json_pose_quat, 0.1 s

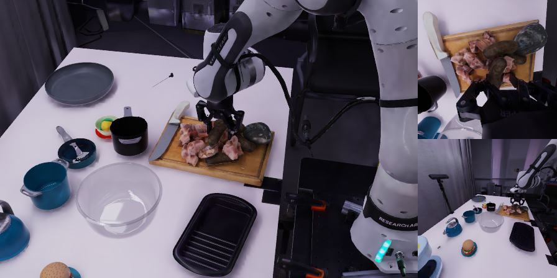R 432 -296 94, -1 0 -100, -98 22 1, 62. Camera 260 712 970, 15 -74 -66, -98 -20 0
{"arm": {"position": [0.432, -0.296, 0.094], "rotation": [0.002, 0.624, -0.781, -0.003], "gripper": 0.062}}

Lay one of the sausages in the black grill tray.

{"arm": {"position": [0.439, -0.301, 0.086], "rotation": [0.002, 0.627, -0.779, -0.002], "gripper": 0.021}}
